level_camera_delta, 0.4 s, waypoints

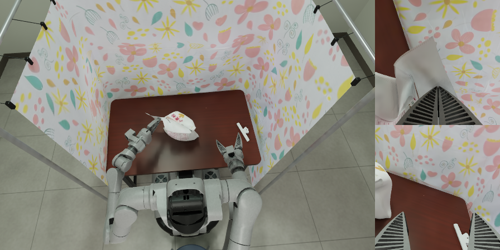R 216 1182 582, -7 36 93, 93 -32 19, 119. L -191 1158 694, 49 16 86, 7 -99 14, 0. Camera 1386, -1 87 49, 100 2 0

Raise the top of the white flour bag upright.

L505496508500500500500
